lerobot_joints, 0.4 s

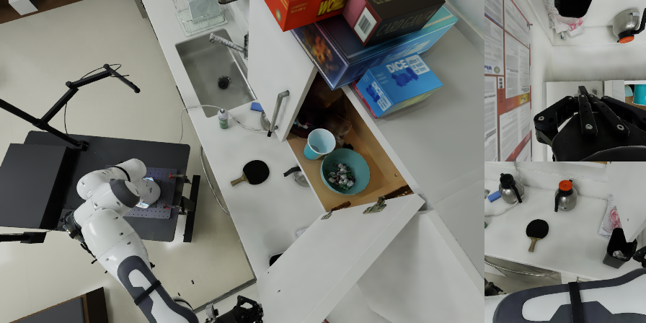R joints -49 23 3 -79 72 113 -95, 667 -416 494, 86 36 -35, -38 92 2, 0. Camera 576 -192 1296, -2 31 -95, 100 6 0
{"j1.pos": -49.5, "j2.pos": 23.0, "j3.pos": 3.0, "j4.pos": -79.0, "j5.pos": 72.3, "j6.pos": 113.0, "j7.pos": -94.8, "grip.pos": 0}

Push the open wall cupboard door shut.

{"j1.pos": -47.3, "j2.pos": 25.2, "j3.pos": 3.6, "j4.pos": -75.8, "j5.pos": 72.5, "j6.pos": 114.5, "j7.pos": -94.5, "grip.pos": 0}
